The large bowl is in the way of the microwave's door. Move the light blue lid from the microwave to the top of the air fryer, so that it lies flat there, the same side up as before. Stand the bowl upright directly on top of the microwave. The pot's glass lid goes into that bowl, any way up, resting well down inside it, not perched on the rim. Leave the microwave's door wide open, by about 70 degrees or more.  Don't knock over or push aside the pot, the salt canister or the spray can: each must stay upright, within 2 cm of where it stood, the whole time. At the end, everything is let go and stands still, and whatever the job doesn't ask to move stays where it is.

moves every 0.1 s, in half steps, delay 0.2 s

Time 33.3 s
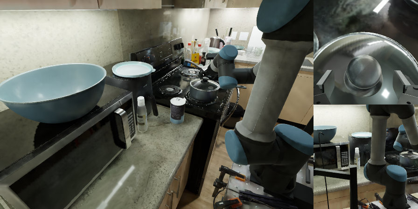C533 R578597483495571570600501506066

R498510519
R500506513
R500504510
R500504510
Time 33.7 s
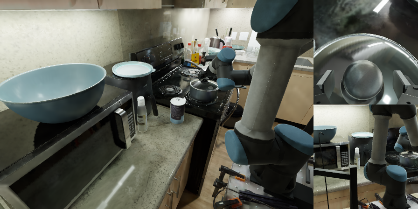C533 R578599486495571570600501506066

R500504510
R500500507500500500460
R499498504500500500460
R499496504500500500460
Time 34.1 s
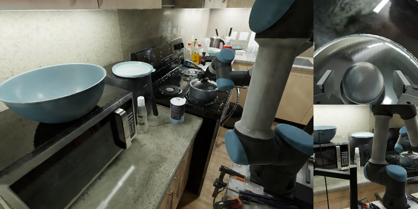C533 R578601487495571570600501506065

R500496503502500501460
R500496503502500501463
R499496502502500501463
R499498502500500500463
